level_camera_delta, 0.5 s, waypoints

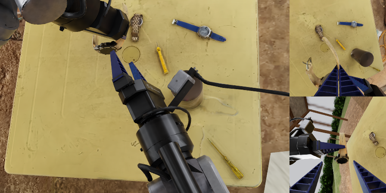R -167 646 244, -39 9 92, 27 96 1, 76. L -175 663 308, 27 96 12, 90 -20 -40, 4. Camera 855, -18 95 24, 98 19 0

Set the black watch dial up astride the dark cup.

R498503501499500502499 L517482515502501497496
